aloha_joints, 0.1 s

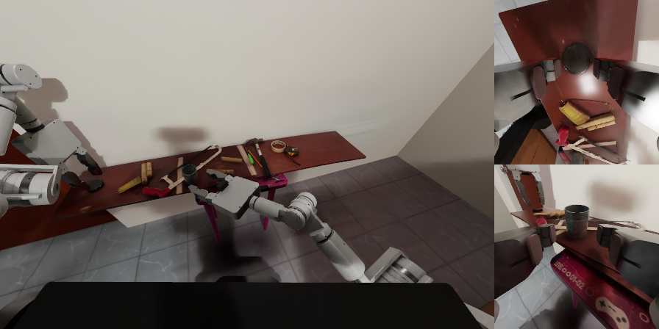R joints 123 -89 -129 -88 41 40 -18, 532 213 60, 55 79 -27, 81 -58 -2, 97. L joints -151 -58 102 -60 -29 119 -85, 549 743 46, 0 0 -100, 100 2 0, 79. Torso joints 97. Base. Camera 59 0 633, 71 0 -70, 0 -100 0
[-2.642, -1.010, 1.772, -1.042, -0.511, 2.079, -1.478, 0.78, 2.154, -1.548, -2.254, -1.541, 0.715, 0.706, -0.305, 0.96, 0.097, 0.000, 0.000, 0.000]

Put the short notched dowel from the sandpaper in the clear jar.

[-2.647, -1.010, 1.774, -1.039, -0.511, 2.081, -1.478, 0.80, 2.149, -1.544, -2.251, -1.552, 0.713, 0.711, -0.304, 0.96, 0.097, 0.000, 0.000, 0.000]
